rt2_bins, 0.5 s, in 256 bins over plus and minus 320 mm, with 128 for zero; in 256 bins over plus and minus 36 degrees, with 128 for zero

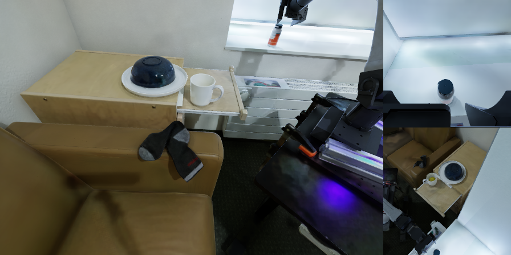R 440 -419 162, 54 -64 -55, -77 -64 0, 70. Camera 92 573 390, 46 -51 -72, -70 -71 6

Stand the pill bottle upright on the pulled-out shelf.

0 138 117 112 128 128 108 8
